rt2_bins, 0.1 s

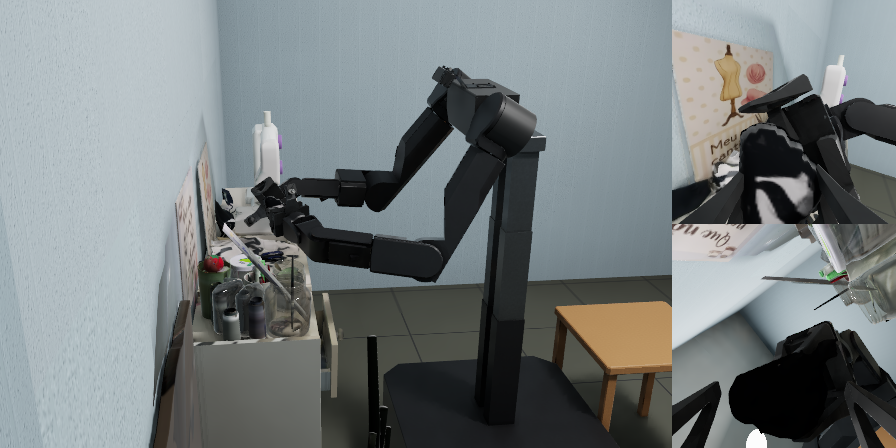R 541 -25 195, 9 98 18, -56 20 -81, 98. L 534 -17 192, 42 -90 8, -90 -42 9, 47. Camera 565 1784 804, -10 -93 -34, -99 11 0

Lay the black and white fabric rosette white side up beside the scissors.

0 125 122 129 128 128 128 0 128 128 128 128 128 128 177
